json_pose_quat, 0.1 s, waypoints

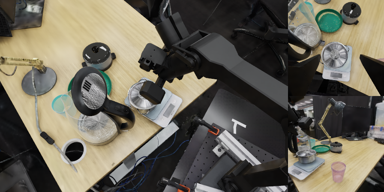R 398 9 213, 51 17 -84, 42 -91 8, 86. Camera 169 228 698, 35 -29 -89, -64 -77 0
{"arm": {"position": [0.398, 0.009, 0.213], "rotation": [0.024, -0.935, -0.215, -0.280], "gripper": 0.086}}

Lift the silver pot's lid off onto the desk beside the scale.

{"arm": {"position": [0.411, 0.017, 0.161], "rotation": [0.069, -0.922, -0.311, -0.222]}}
